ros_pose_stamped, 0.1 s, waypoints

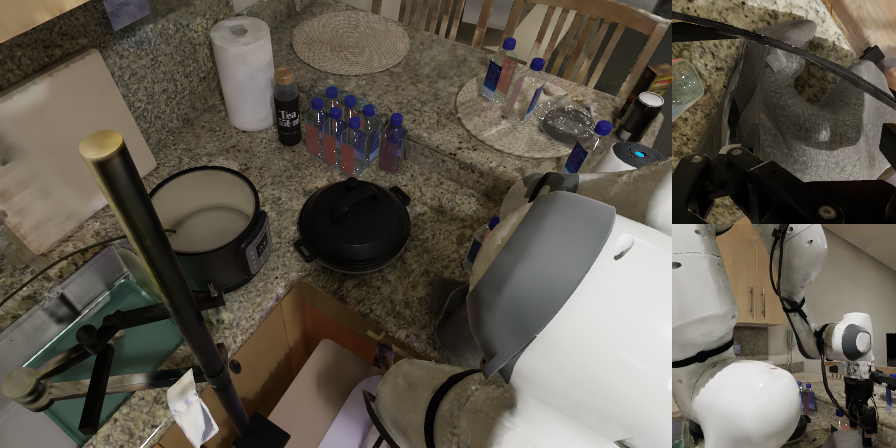R 366 -30 180, 0 0 -100, -66 -75 0, 88. Camera -211 69 934, 52 33 -79, 53 -85 0
pose: {position: {x: 0.3659, y: -0.0298, z: 0.1798}, orientation: {x: 0.935, y: -0.354, z: 0.002, w: 0.000}}
gripper: {position: 0.0880}

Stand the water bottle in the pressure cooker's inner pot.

pose: {position: {x: 0.3681, y: -0.0307, z: 0.1811}, orientation: {x: 0.932, y: -0.362, z: 0.000, w: 0.000}}
gripper: {position: 0.0881}
